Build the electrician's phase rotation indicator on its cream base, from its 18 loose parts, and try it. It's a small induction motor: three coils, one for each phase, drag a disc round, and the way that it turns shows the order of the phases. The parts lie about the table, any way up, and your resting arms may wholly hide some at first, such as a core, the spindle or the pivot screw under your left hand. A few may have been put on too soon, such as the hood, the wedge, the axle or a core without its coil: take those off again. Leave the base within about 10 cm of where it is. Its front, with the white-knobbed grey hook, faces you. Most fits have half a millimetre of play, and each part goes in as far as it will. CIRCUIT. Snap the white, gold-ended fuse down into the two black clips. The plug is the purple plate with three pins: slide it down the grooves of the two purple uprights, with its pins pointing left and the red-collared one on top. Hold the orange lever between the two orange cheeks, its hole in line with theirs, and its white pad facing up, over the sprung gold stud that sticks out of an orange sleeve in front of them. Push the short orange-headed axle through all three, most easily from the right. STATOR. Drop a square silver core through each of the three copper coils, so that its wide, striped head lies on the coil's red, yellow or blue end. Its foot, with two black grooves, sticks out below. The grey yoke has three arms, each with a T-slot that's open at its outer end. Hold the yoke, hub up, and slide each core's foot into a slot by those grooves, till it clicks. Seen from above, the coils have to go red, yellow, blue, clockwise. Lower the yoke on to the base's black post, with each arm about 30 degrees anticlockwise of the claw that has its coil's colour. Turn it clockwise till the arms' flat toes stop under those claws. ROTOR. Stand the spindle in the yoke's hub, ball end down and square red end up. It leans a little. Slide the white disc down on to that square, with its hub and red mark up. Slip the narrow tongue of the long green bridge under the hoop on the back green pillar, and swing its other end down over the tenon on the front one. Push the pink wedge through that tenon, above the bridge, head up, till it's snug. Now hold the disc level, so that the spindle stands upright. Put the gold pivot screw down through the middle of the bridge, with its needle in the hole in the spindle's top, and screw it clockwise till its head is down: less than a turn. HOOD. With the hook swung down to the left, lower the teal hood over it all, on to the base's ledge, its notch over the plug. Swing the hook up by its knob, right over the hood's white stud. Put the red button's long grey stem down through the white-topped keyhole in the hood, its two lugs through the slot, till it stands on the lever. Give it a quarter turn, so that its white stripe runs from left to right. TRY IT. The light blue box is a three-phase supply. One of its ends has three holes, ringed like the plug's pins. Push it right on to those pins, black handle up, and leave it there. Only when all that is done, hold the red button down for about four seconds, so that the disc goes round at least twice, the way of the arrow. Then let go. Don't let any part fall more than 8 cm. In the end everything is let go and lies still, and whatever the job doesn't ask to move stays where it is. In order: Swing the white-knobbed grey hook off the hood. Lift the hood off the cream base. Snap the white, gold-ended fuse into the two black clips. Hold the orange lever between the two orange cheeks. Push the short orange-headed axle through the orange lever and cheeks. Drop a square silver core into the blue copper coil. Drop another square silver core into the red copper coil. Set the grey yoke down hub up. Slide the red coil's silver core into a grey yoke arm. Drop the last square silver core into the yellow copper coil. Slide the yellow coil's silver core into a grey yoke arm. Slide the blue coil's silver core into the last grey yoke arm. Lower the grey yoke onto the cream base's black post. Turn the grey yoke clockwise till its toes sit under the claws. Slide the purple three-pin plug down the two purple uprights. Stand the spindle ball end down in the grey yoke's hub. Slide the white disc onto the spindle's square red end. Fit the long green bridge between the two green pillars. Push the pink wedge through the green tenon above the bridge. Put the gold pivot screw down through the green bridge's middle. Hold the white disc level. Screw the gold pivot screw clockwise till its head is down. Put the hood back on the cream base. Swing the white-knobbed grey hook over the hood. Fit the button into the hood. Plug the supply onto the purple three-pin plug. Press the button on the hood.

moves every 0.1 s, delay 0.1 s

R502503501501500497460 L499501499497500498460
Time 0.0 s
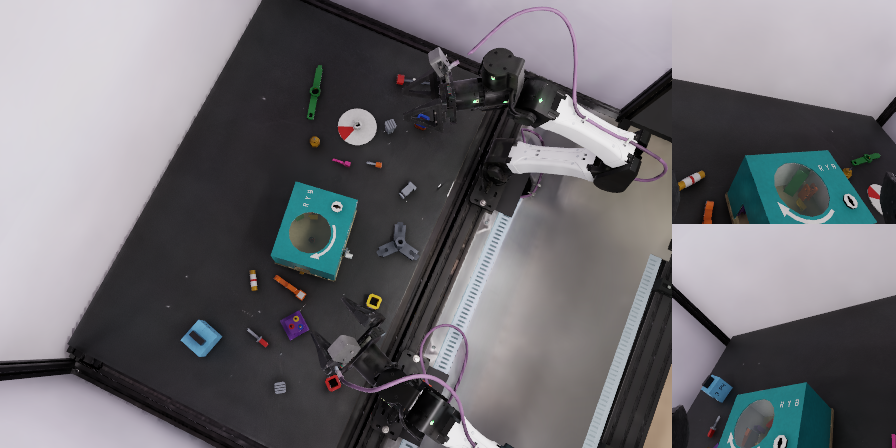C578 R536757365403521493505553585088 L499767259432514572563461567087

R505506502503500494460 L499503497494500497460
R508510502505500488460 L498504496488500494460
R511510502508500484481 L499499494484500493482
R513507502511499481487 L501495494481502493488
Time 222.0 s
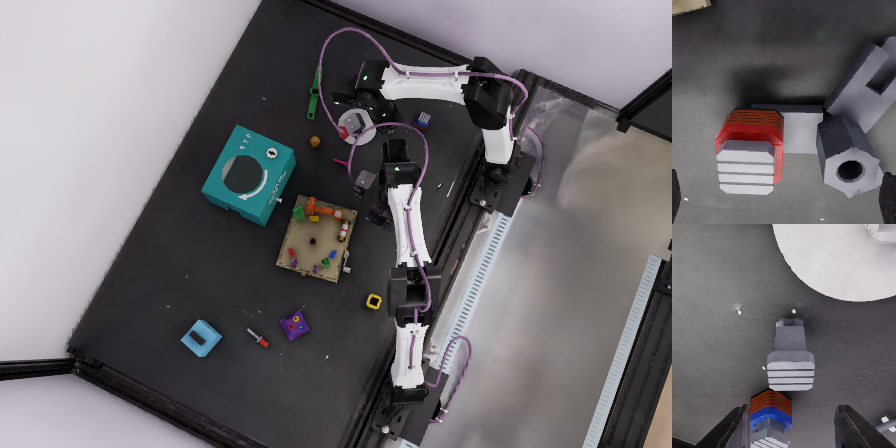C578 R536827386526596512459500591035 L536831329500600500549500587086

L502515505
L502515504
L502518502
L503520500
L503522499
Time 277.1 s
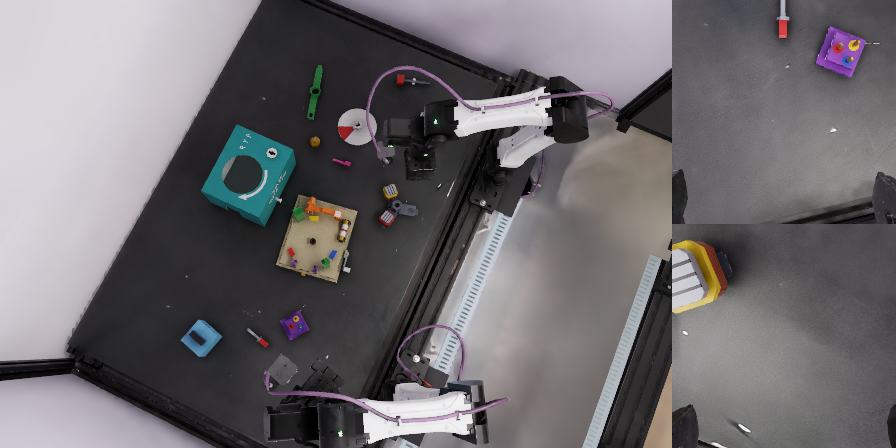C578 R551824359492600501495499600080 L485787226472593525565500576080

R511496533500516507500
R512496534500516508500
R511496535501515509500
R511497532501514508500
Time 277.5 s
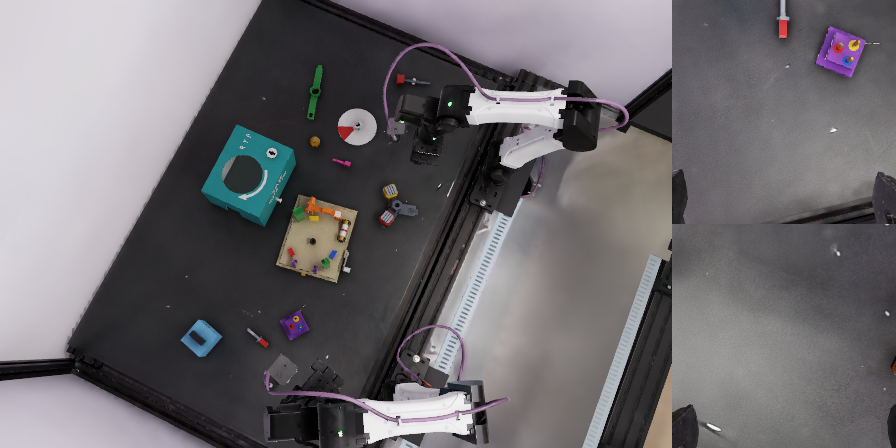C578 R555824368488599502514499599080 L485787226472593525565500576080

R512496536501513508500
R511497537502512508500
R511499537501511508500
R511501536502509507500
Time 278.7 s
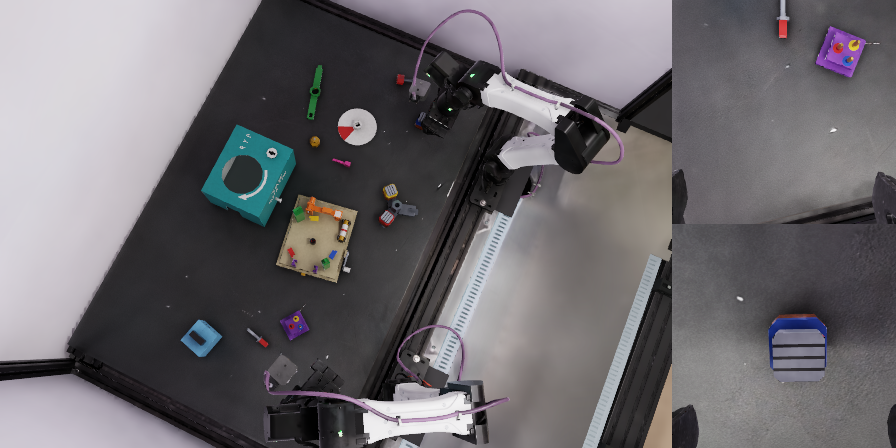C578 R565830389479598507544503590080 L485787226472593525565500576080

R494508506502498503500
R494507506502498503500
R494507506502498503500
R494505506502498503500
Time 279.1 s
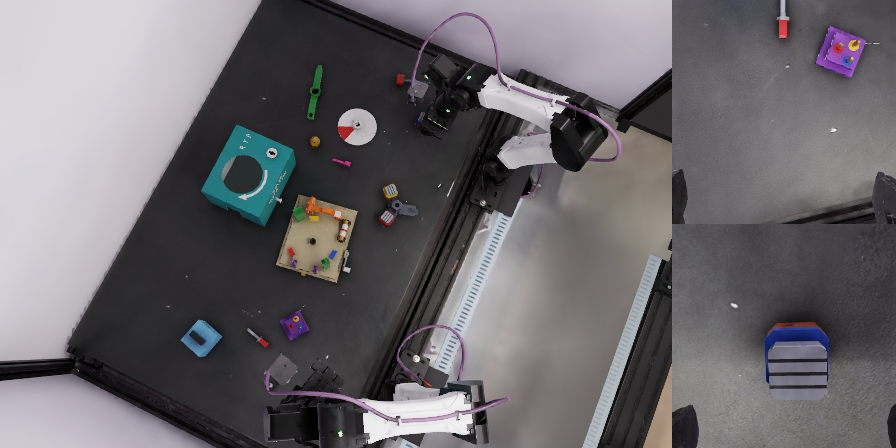C578 R564833389479597507544503590080 L485787226472593525565500576080

R494502505502498502500
R495500505502498502500
R496499505502498502500
R497498505502499502500
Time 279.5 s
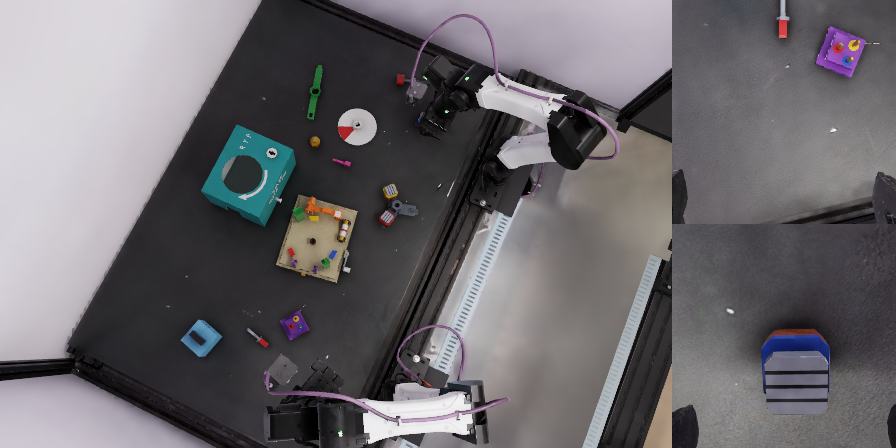C578 R564834390479597508544503590080 L485787226472593525565500576080

R497498504
R497498504
R498498503
R498499502
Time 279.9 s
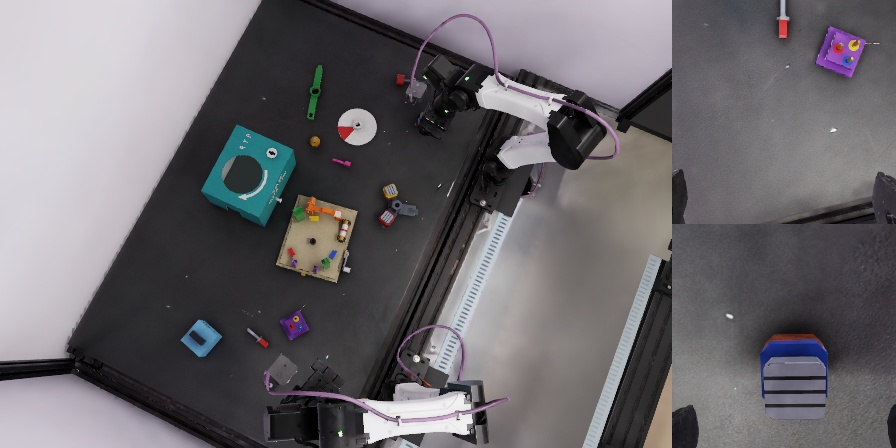C578 R563834390478597508543502590080 L485787226472593525565500576080

R499499501
hold
hold
hold
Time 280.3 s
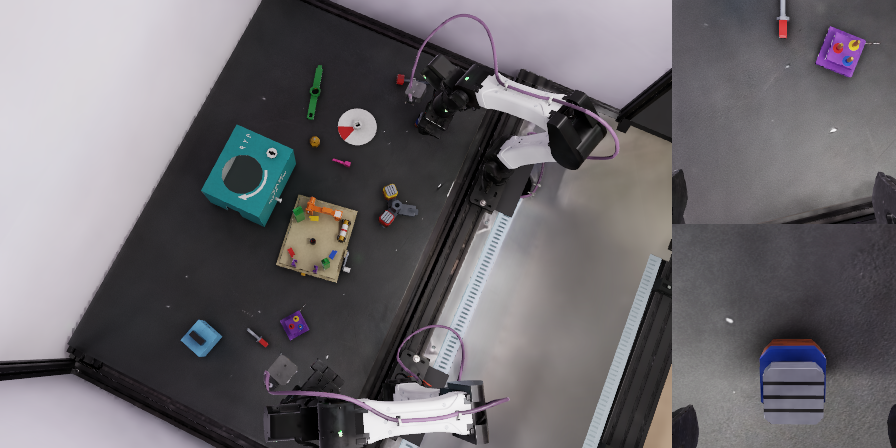C578 R563834390477597509542502591080 L485787226472593525565500576080

hold
R498506501500501501461
R496513502500501501461
R497512502499501501475
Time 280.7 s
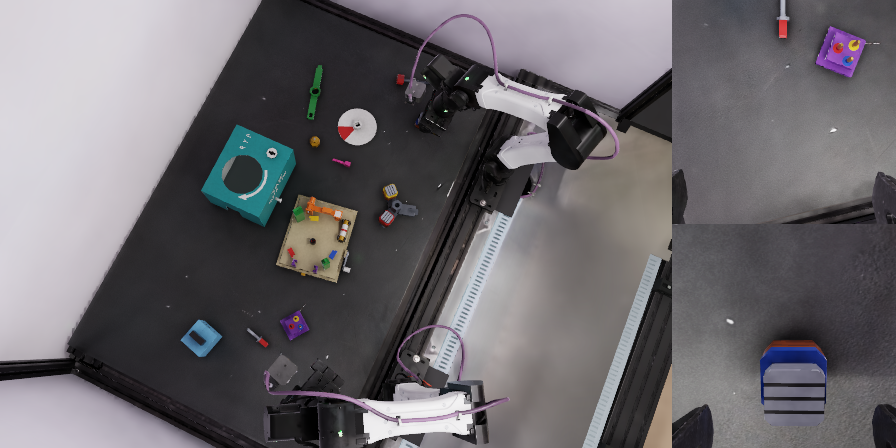C578 R563835390476597509542502591043 L485787226472593525565500576080

R495514503
R494512504
R494513504
R496511503
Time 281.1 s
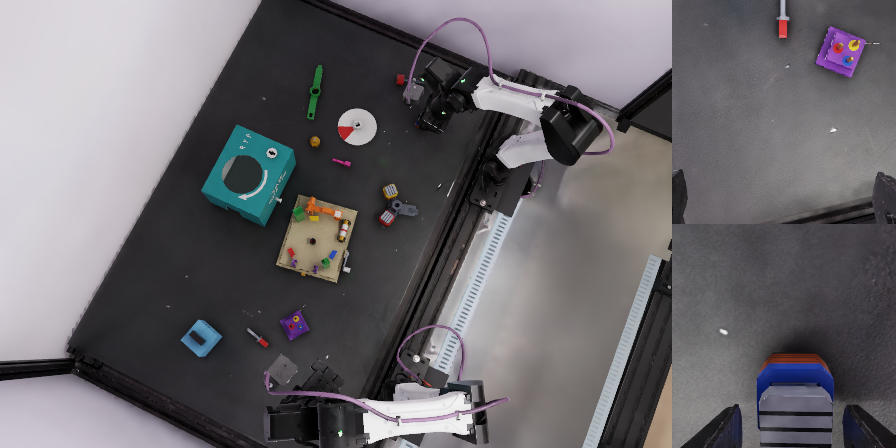C578 R562839391477597508542503591042 L485787226472593525565500576080

R496509503
R496508502
R496509502
R496510501
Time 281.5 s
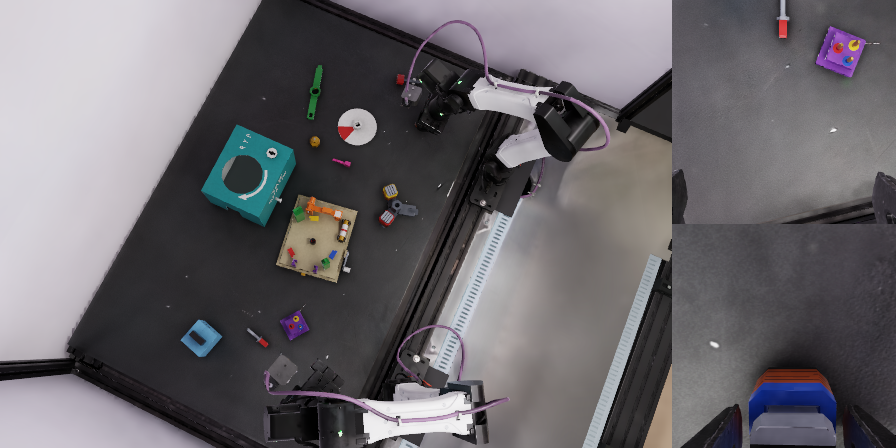C578 R561842391476597508542502591042 L485787226472593525565500576080

R497509501
R498506501
R498503500
R498501500
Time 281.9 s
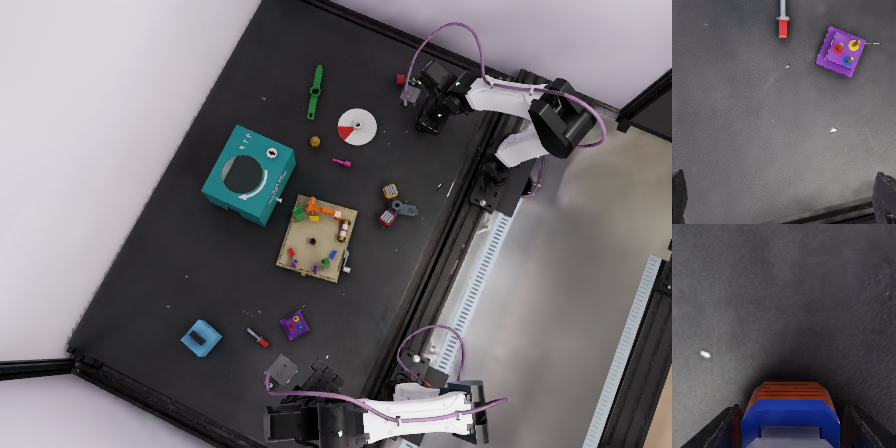C578 R560844392476597509542502591042 L485787226472593525565500576080

R499502499
hold
hold
hold
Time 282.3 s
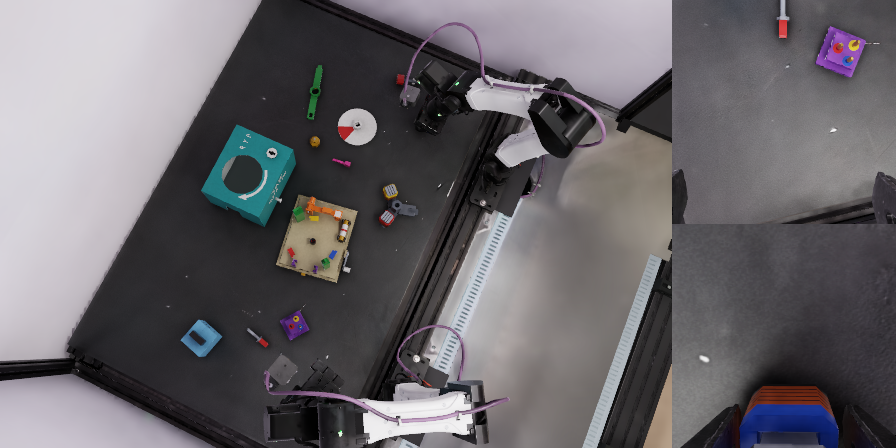C578 R560844392476597509542502591042 L485787226472593525565500576080

R500501499500502500460
R500500499500501500460
R500500499500501499469
R501500499501500499469
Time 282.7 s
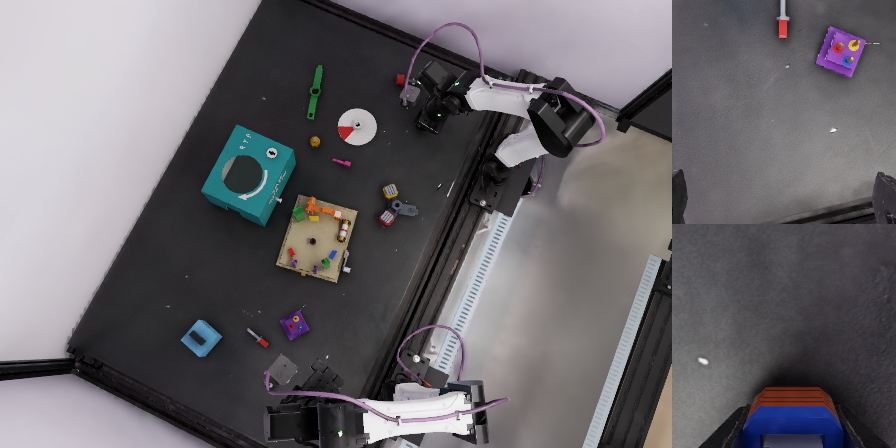C578 R560844392476597509544503590032 L485787226472593525565500576080

R500500500501500499469
hold
hold
hold
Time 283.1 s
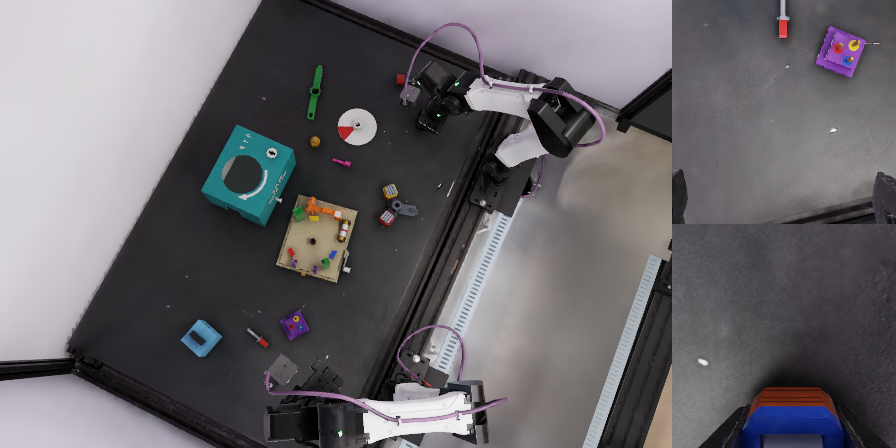C578 R560844392476597509544503590032 L485787226472593525565500576080

hold
R500491499
R500483499
R500478495500498500490
R499473493500497500490
R496474488501492501490
R495478483501487501490
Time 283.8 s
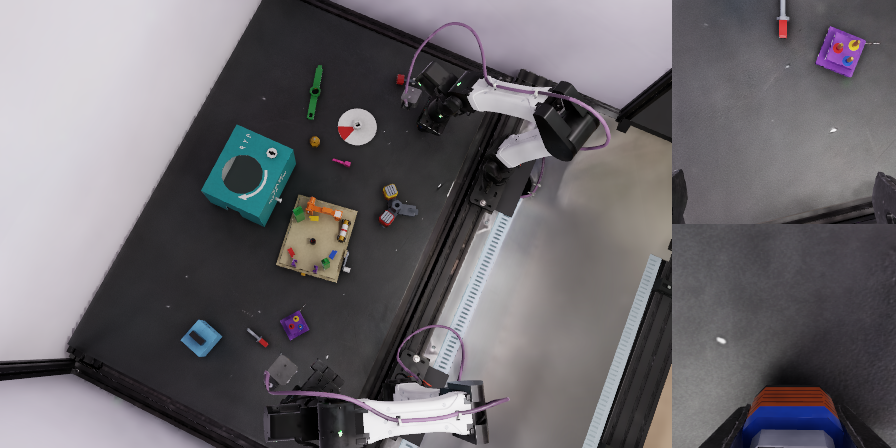C578 R561840389477597507542503591032 L485787226472593525565500576080

R496484477502482500490
R496487473502478500490
R496489472502474500490
R498492471501473499490
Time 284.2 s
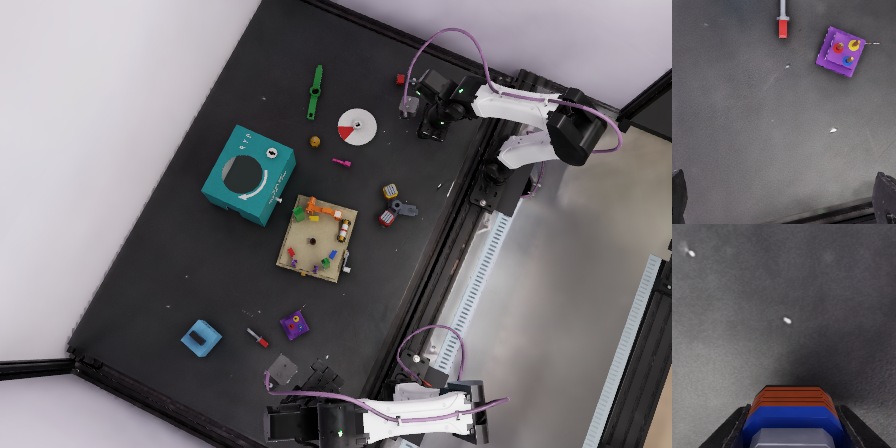C578 R559837382475597505526502597032 L485787226472593525565500576080

R501495472500472499490
R502496471500471499490
R502496471500471499490
R502496471500470499490
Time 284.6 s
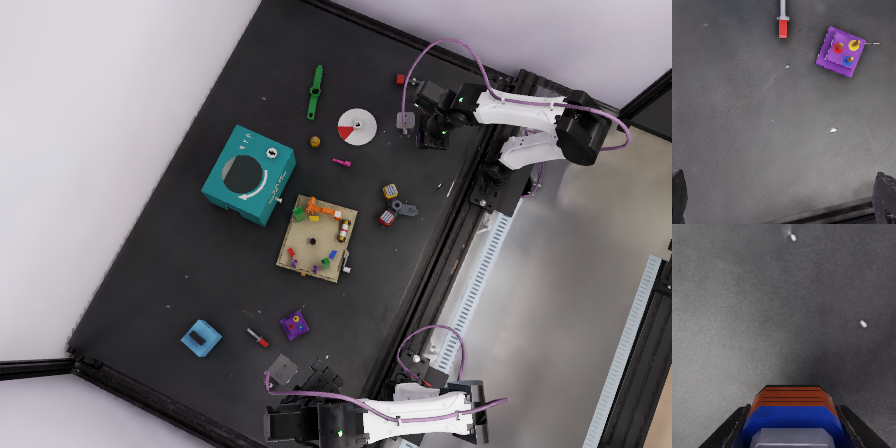C578 R558837374476597499501501600032 L485787226472593525565500576080

R502496471500470499490
R502497472500470499490
R502496472500470500490
R502496472500469500490
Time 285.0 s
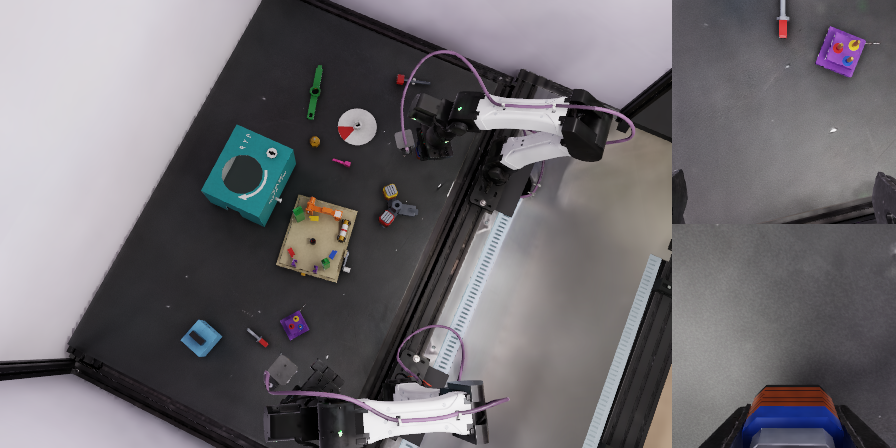C578 R558837367478597494477500597032 L485787226472593525565500576080

R502496473500469500490
R501495473499469500490
R501495473499469500490
R500495472499469500490
